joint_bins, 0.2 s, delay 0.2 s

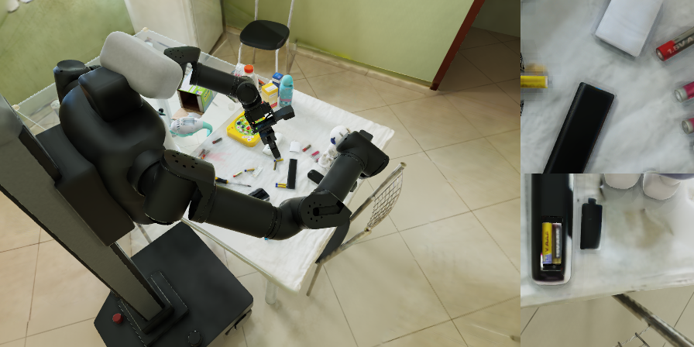R joints -58 -40 40 -66 -78 79 -22, 573 -329 106, 31 6 -95, 12 -99 -2, 47. L joints 102 171 79 -51 112 46 17, 545 -30 34, 23 -29 -93, -50 -85 14, 18. Camera -128 -625 1090, 42 44 -80, 73 -68 1

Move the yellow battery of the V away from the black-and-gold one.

128 128 128 128 128 128 128 131 129 132 127 135 128 129 126 50
